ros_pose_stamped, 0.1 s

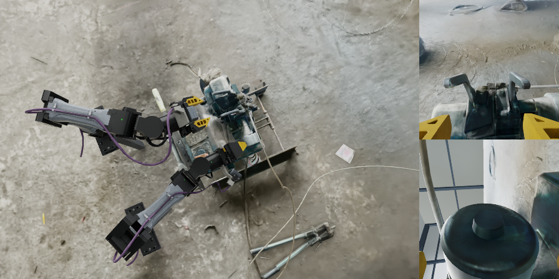R 489 -95 957, 99 6 -14, -14 -1 -99, 93. L 413 48 1118, 98 -1 -19, -2 -100 -7, 47. Camera 356 -130 1962, 5 11 -99, 91 -41 0
right_pose: {position: {x: 0.4887, y: -0.0945, z: 0.9574}, orientation: {x: -0.551, y: 0.517, z: -0.448, w: 0.478}}
right_gripper: {position: 0.0929}
left_pose: {position: {x: 0.4128, y: 0.0476, z: 1.1180}, orientation: {x: -0.772, y: 0.029, z: -0.634, w: 0.019}}
left_gripper: {position: 0.0472}

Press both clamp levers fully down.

right_pose: {position: {x: 0.4981, y: -0.0932, z: 0.9582}, orientation: {x: -0.550, y: 0.516, z: -0.447, w: 0.480}}
right_gripper: {position: 0.0930}
left_pose: {position: {x: 0.4276, y: 0.0432, z: 1.1397}, orientation: {x: -0.779, y: 0.034, z: -0.625, w: 0.024}}
left_gripper: {position: 0.0465}
